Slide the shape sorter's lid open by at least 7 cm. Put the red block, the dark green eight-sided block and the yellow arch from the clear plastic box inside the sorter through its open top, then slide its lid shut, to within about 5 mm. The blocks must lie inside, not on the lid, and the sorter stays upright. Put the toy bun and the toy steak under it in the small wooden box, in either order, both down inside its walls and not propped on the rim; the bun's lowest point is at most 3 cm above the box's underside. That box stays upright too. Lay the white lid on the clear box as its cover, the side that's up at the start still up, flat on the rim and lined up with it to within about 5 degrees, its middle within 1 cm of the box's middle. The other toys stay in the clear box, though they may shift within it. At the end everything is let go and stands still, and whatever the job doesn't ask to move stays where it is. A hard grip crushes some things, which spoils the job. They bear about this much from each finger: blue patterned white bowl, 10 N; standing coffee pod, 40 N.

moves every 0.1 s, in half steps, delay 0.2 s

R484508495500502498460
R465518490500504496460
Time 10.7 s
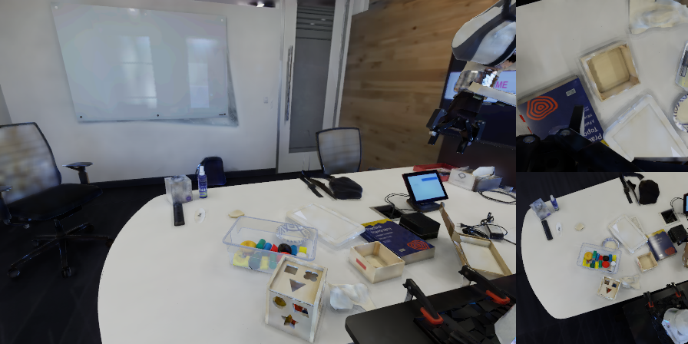C520 R643550434475596488403476506088e645451328

R429536478502506494460
R398550469503510490460
R368564459505514488460
R351568450505516488467
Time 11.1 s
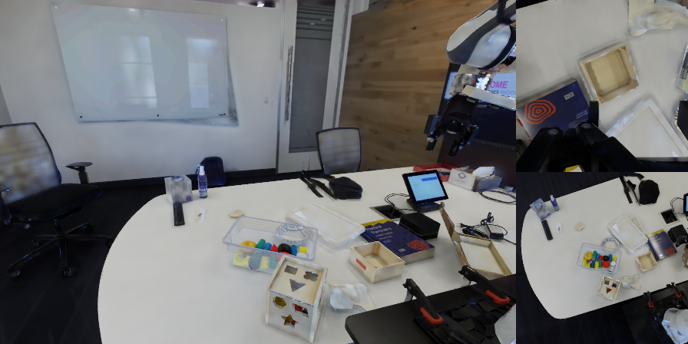C520 R638553433477596487403478507061e645451328

R345570444507518488477
R345570442507518488486
R347570442507520488495
R349570442507520488500
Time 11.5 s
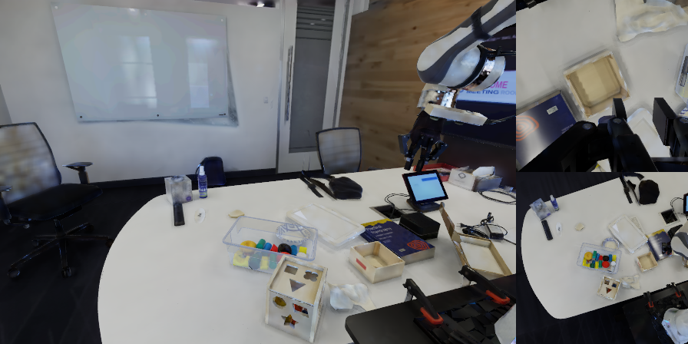C520 R617565428484598488402486512026e642451326

R349570446505520488500
R349574450503520488500
R347580454503520488500
R347584456501520488500
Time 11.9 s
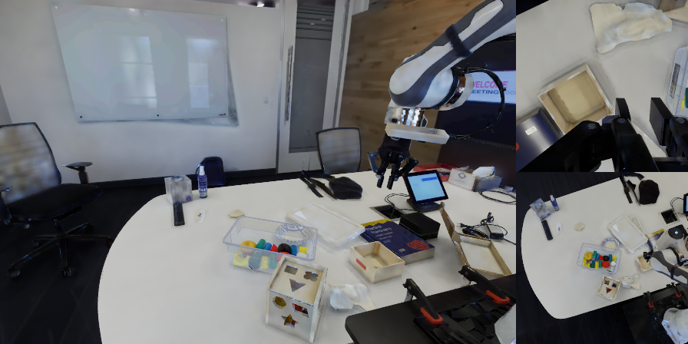C520 R593575419492599493402493519024e638451327

R348586458501518488500
R346584462501518486500
R342582466501518486500
R340582469501518486500
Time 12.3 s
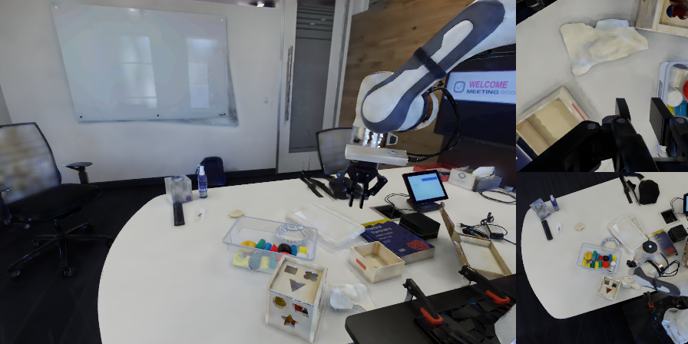C520 R571586411498600495404500527024e630451337

R348578472499516488500
R358576476499516490500
R381566482500514492500
R399556487500512492500
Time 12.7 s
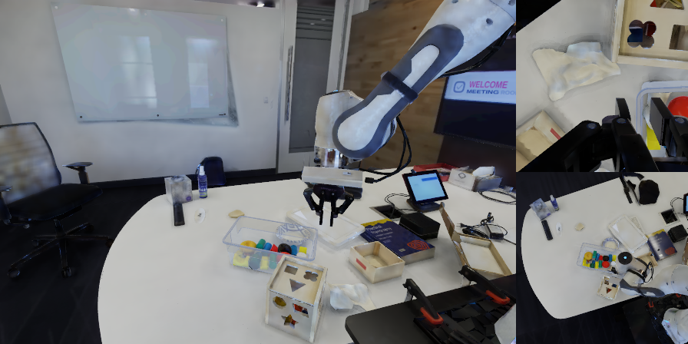C520 R549597404505600496406506534024e619455350

R426540494500510492500
R448526499500508494500
R474514505502506494500
R490504509502504494500
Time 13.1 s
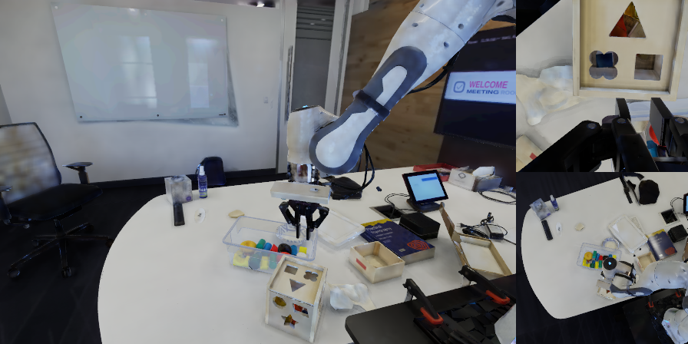C520 R535605400507600495408508538024e609461360

R500500508502502494500
R504498506502502494500
R504498504502502494500
R504498502502502494500
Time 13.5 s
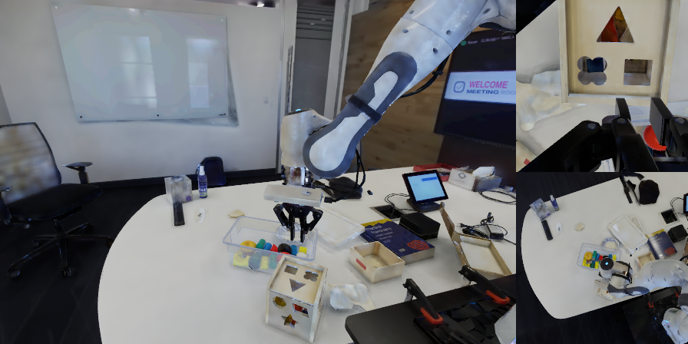C520 R532607400507600495409508540024e607463362

hold
hold
hold
hold
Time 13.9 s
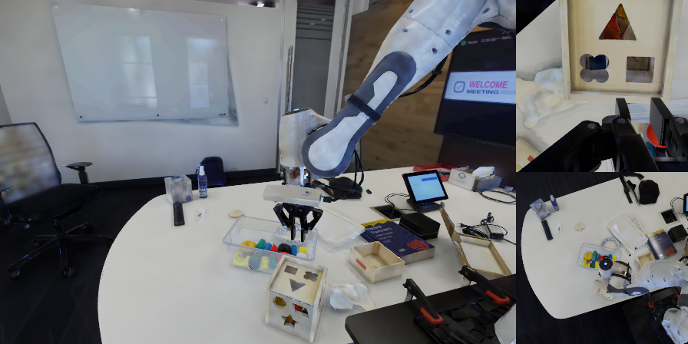C520 R532606401509600496409510540024e606463362

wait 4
R500518500
R500538500
R500576498
R494606498500498502500
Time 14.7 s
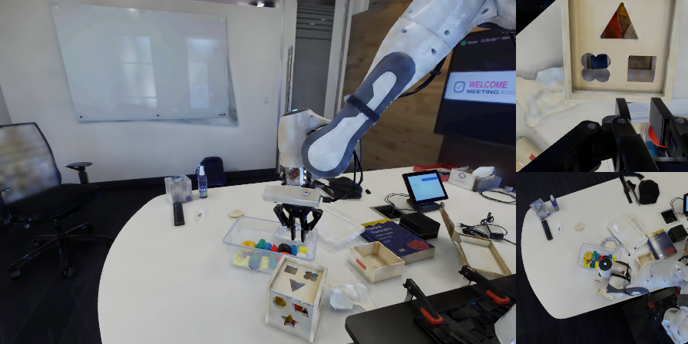C520 R533607401510599496409511540024e606464363

R490622497
R488624497
R484604501
R484582503
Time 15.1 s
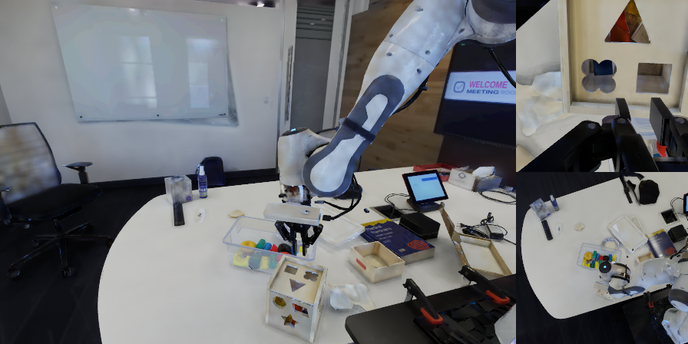C520 R534620400512599496409513540024e600470368

R482556505
R484540505
R484526499
R500500500500500500500
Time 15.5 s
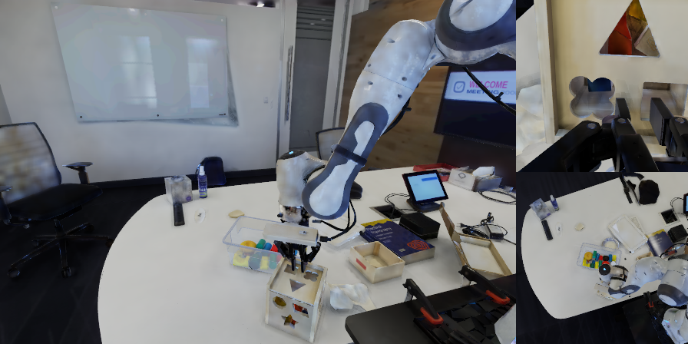C520 R534633400513599495409513539024e594477373

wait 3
R496506496500500504500
R490512493500500506500
R487512483500500506500
R483512473500500506500
R473512453500500506500
R466512436500502506500
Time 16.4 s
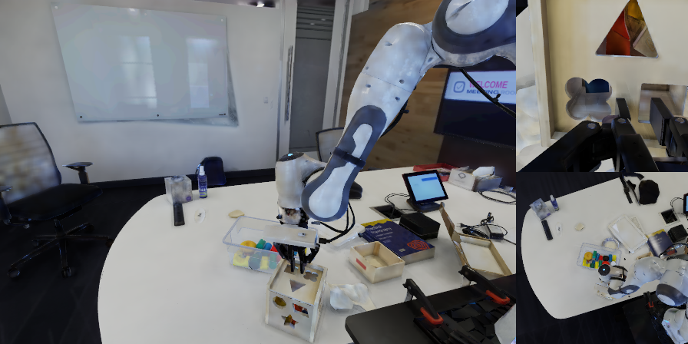C520 R534634400513599495409513539024e593478373

R462512418500502506500
R459512408500502506500
R461512406498502506500
R461512408498502508500
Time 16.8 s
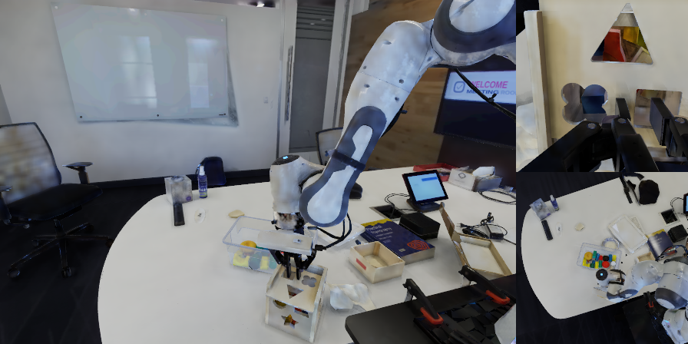C520 R530634392513599496409513539024e591478370

R470512422496502508500
R474512435496502508500
R483506451496502508500
R490500460496502508500
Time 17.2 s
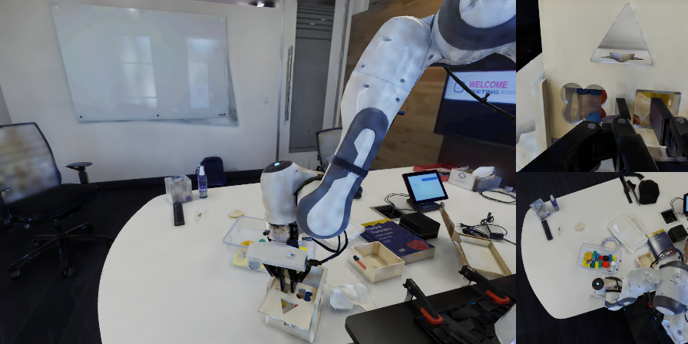C520 R525634381513599497409513539024e587478365

R494492468496504508500
R498484472496504508500
R501484476496504508500
R503484478496502506500
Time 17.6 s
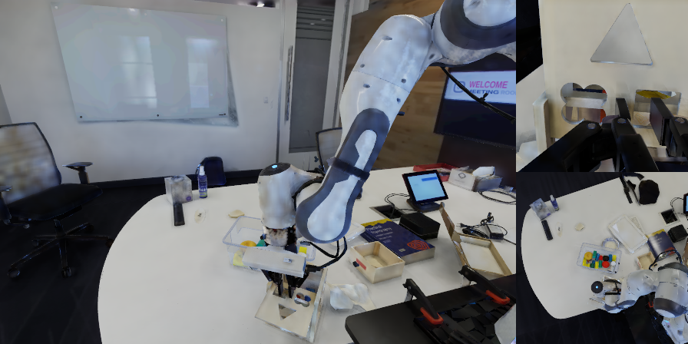C520 R523634378513599497409513539024e586478364

R503484482496502506500
R503484482496504506500
R503484484496504506500
R503484484496502506500
R503484488498502506500
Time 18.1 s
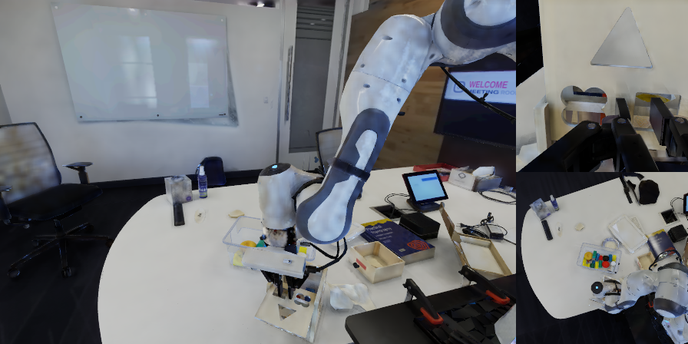C520 R523634377513599497409513539024e586477364

R504488494
R504492498
R502496500
hold
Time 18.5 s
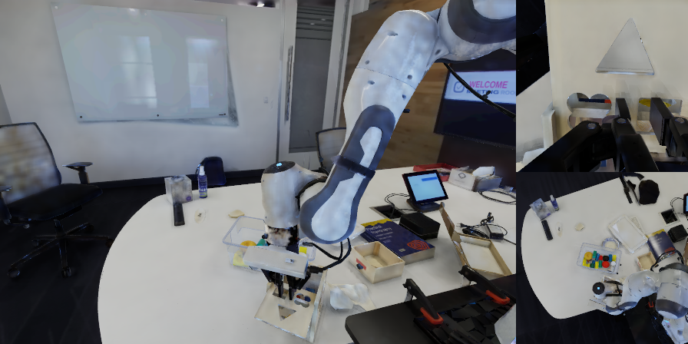C520 R523632375510599496409511540024e588476363

hold
R498504502
R498504502
R498504500
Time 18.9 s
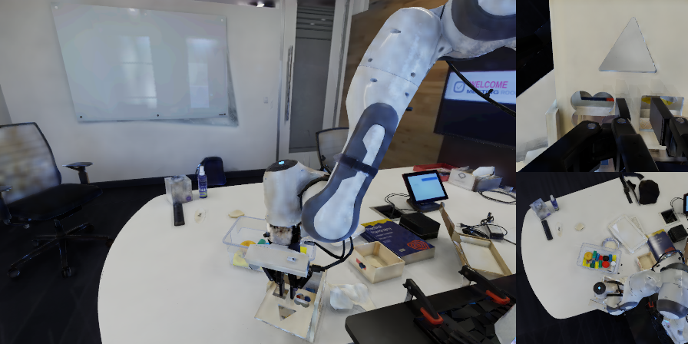C520 R523631375510599496409510540024e588475362

R498504500
R498504500
R498504500
R498504500
R498504500
R498504500
R498504500
R498504500
R498504500
R496504500
R496502502
R496500502
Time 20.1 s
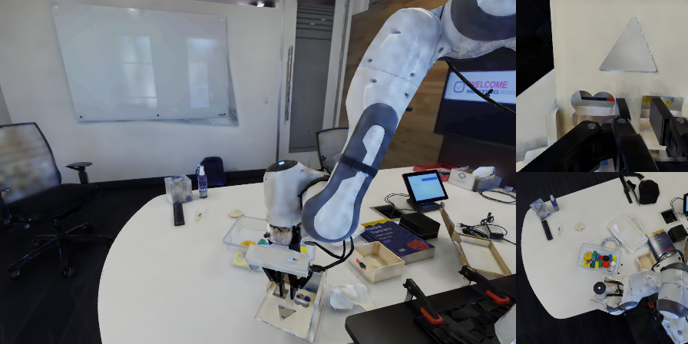C520 R524631375510599496409511540024e588475363

R496500502
hold
hold
hold
hold
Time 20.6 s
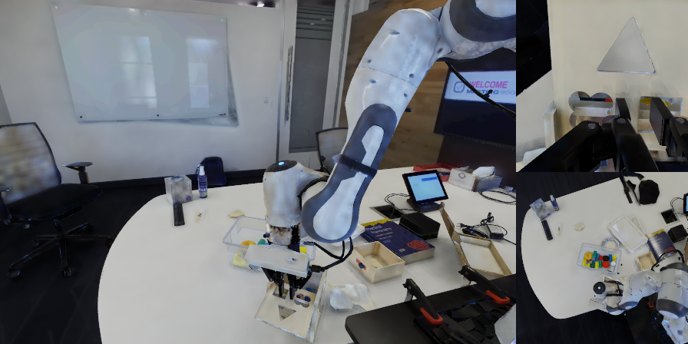C520 R523632375509599496409510540024e588475363

hold
R502480500500500500527
R504460500500500500527
R506426500500498500525
R512396499500498500516
R515398519502496504507
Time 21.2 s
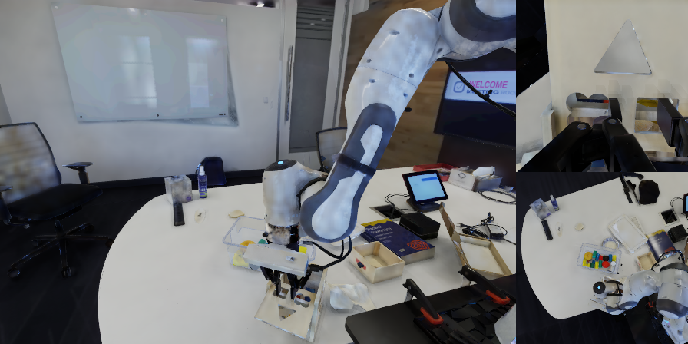C520 R522631375508600495409510540039e589475363

R520410539504494506500
R520444579507492510500
R518474609507490514500
R507494638505488518500
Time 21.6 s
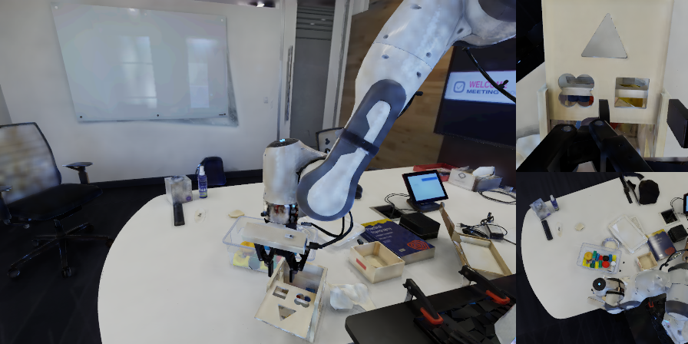C520 R519619379504600496408505538051e595470361

R495504659507488524500
R483512669505486526500
R473520672505486526500
R467524668505486526500
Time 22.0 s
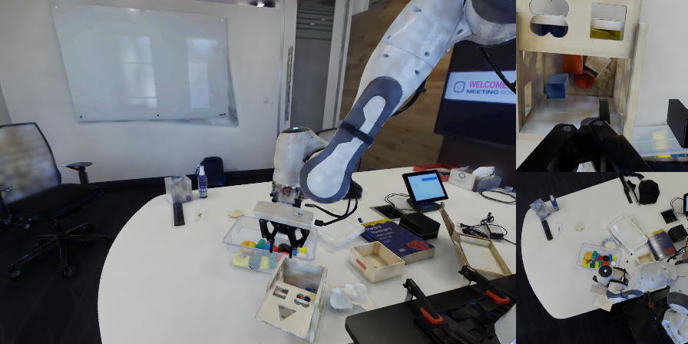C520 R520616400494600499406495533051e599470367

R461524664505486526500
R456538643503486526500
R455552625503488524500
R456568582501490520500
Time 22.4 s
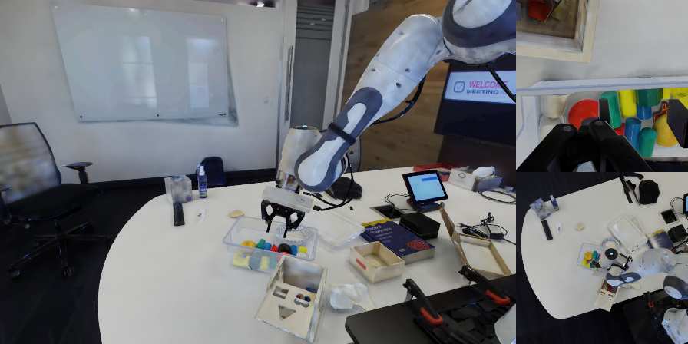C520 R518618426482598502405482525051e602477379

R457578550501492516500
R461568520501494512500
R466552506500496508500
R476528501500498506500
